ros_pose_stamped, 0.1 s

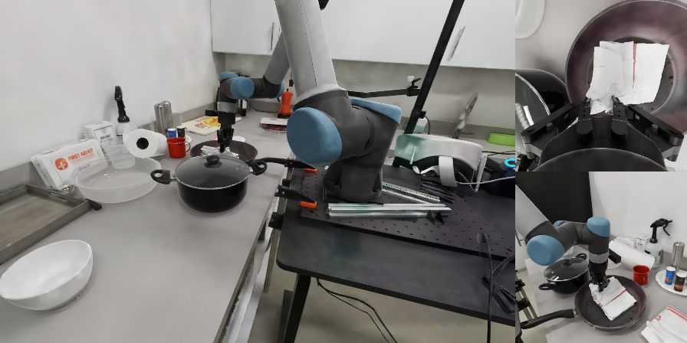R 481 -263 93, 0 19 -98, -2 -98 -19, 36. Camera 140 558 444, 20 -87 -46, -97 -25 6
pose: {position: {x: 0.4806, y: -0.2626, z: 0.0929}, orientation: {x: -0.995, y: 0.010, z: 0.002, w: 0.097}}
gripper: {position: 0.0360}

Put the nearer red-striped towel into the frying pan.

pose: {position: {x: 0.4811, y: -0.2631, z: 0.0940}, orientation: {x: -0.996, y: 0.006, z: 0.000, w: 0.089}}
gripper: {position: 0.0000}
